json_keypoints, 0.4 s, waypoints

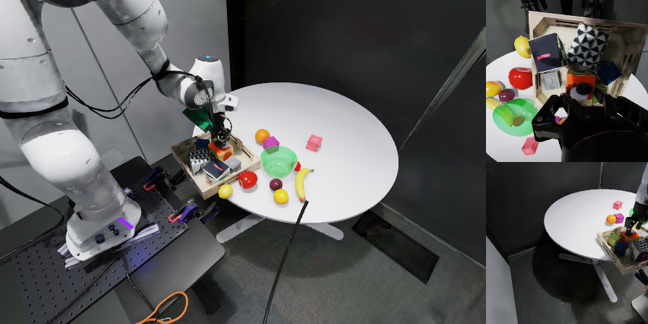R 455 33 115, 1 0 -100, 4 100 0, 63. Camera 55 -542 758, 46 48 -75, 73 -69 0
{"arm": {"points": [454.5, 33.1, 235.2, 453.4, -8.5, 115.3, 456.9, 74.0, 115.1]}}

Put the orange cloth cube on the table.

{"arm": {"points": [454.1, 30.0, 221.8, 451.4, -24.2, 102.0, 458.1, 83.6, 101.7]}}
